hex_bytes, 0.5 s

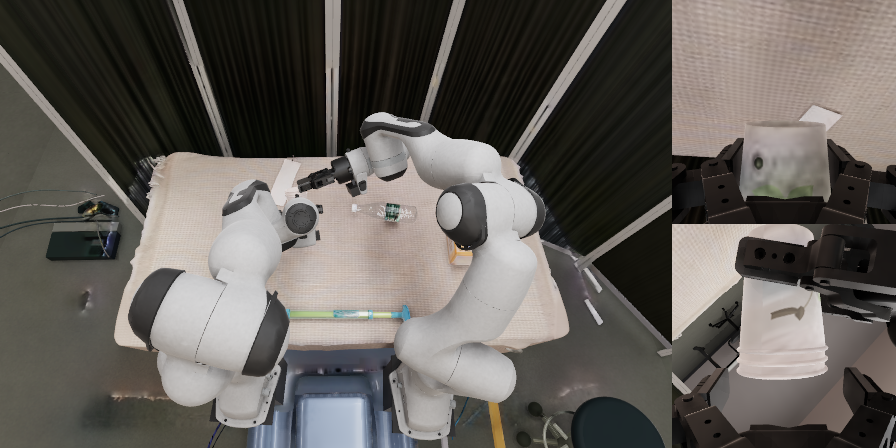R -96 944 651, -93 16 -32, 12 -70 -70, 80. L -104 1009 604, -10 83 55, -98 0 -17, 52. Camera 1200, 1 87 48, 100 -1 0

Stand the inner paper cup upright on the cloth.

8008048E88008008001008008008008017FF808648
